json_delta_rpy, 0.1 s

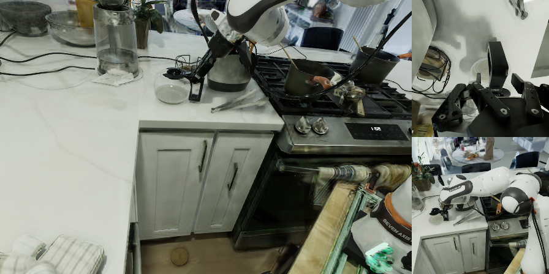R 698 66 98, 39 28 -88, -57 82 0, 62. Camera 215 635 445, 44 -64 -63, -74 -66 15

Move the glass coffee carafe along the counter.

{"arm": {"position": {"x": -0.3, "y": -0.4, "z": 0.1}, "grip": 0.70}}
